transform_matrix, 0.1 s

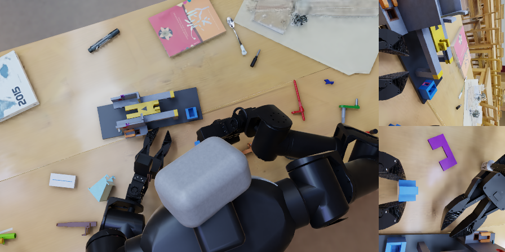R 224 -69 61, 0 51 -86, 100 1 0, 34. L 316 38 42, 69 -59 -42, -65 -76 0, 28. Camera 96 24 1403, 15 -6 -99, -35 -94 0
right matrix: -0.005 1.000 -0.004 0.224 0.862 0.006 0.507 -0.069 0.507 -0.001 -0.862 0.061; gripper: 0.034
left matrix: 0.317 -0.646 0.694 0.316 -0.269 -0.763 -0.588 0.038 0.910 -0.001 -0.416 0.042; gripper: 0.028

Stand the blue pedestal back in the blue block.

right matrix: 0.006 1.000 0.010 0.243 0.862 -0.011 0.507 -0.071 0.507 0.005 -0.862 0.071; gripper: 0.000
left matrix: 0.318 -0.647 0.693 0.316 -0.269 -0.763 -0.588 0.038 0.909 0.001 -0.416 0.042; gripper: 0.030
